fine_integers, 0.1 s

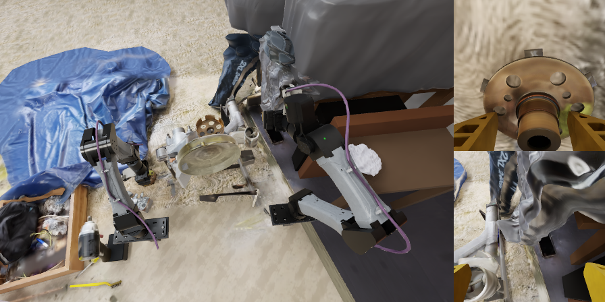R 272 -254 507, 84 0 -55, 0 -100 1, 93. L 302 370 22, -3 -1 -100, 98 17 -3, 56. Camera -173 -31 1107, 47 -3 -88, -11 -99 -2
27202,-25356,50674,27561,78,14925,9300,30233,37009,2216,-20111,-23875,414,5561

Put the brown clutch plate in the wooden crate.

27201,-25364,50695,27553,76,14933,9300,30635,37017,2116,-20216,-24001,115,5466
